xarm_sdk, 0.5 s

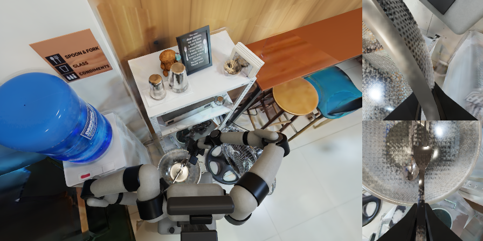R 252 -15 -416, -20 38 -90, 41 87 27, 9. L 95 155 -544, 35 -21 -91, -53 76 -38, 11. Camera 36 56 680, 36 -2 -93, -3 -100 1
right.set_servo_cartesian([251.6, -15.5, -416.1, 163.2, -19.0, 160.3])
right.set_gripper_position(87)
left.set_servo_cartesian([94.6, 154.7, -543.8, -157.6, 9.0, -141.1])
left.set_gripper_position(107)

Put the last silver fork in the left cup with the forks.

right.set_servo_cartesian([302.3, -57.2, -402.0, 150.8, -6.6, 140.0])
right.set_gripper_position(0)
left.set_gripper_position(0)
